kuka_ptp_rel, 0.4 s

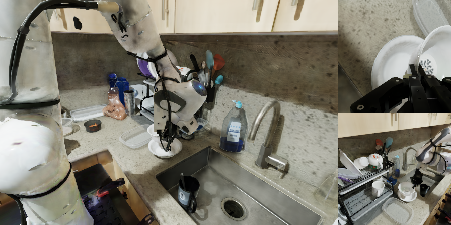R joints -11 6 11 -143 49 137 -8, 448 94 125, -1 54 -84, 56 70 44, 5. Camera 8 -404 562, 63 66 -41, 73 -69 2

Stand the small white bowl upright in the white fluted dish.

PTP_REL {A1 -0.51, A2 0.73, A3 -0.66, A4 1.03, A5 -1.16, A6 -0.93, A7 -0.34}
GRIP(0.0)
